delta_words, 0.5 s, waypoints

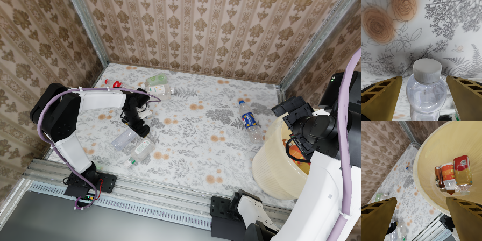R 306 387 227, 30 79 53, 52 33 -79, 93. L -218 732 412, -2 100 -3, 78 0 -63, 83. Camera 751, 0 84 54, 100 0 0

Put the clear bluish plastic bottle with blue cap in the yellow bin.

R tipaway 0 open 1 L left 9 up 5 near 6 tipaway 1 cw 3 tipright 1 open 1
